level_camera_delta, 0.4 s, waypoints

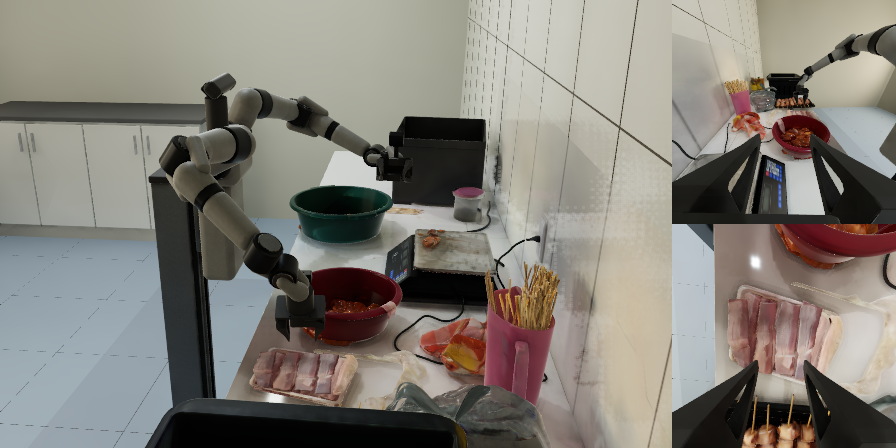R -73 723 1277, 1 95 32, 100 -1 0, 54. L 161 532 1857, -18 0 -98, -98 -1 18, 59. Camera 847, 0 34 94, 100 0 0

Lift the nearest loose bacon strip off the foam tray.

R410572511465501501495 L500500500500500500501
